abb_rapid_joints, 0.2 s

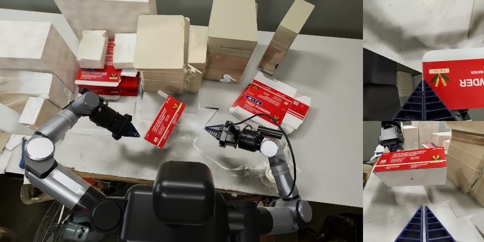R joints -10 -56 -1 -115 -114 57 -148, 371 -121 181, 32 91 -27, 94 -33 0, 6. L joints 80 135 72 -89 158 70 29, 328 193 151, -20 -64 -74, 89 -43 14, 2. Camera 44 -12 1175, 34 1 -94, 5 -100 1
T_ROB_R: MoveAbsJ [-10.2,-55.9,-0.8,-115.3,-114.3,56.9,-148.3], vmax, fine, tool0;
T_ROB_R: g_MoveTo 5.8;
T_ROB_L: MoveAbsJ [80.3,135.5,71.6,-89.0,158.0,70.3,28.7], vmax, fine, tool0;
T_ROB_L: g_MoveTo 2.2;

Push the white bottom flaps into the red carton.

T_ROB_R: MoveAbsJ [-16.2,-50.4,6.0,-111.9,-112.3,56.0,-150.5], vmax, fine, tool0;
T_ROB_R: g_MoveTo 0.0;
T_ROB_L: MoveAbsJ [89.0,140.8,72.6,-82.5,170.3,73.1,32.5], vmax, fine, tool0;
T_ROB_L: g_MoveTo 0.0;
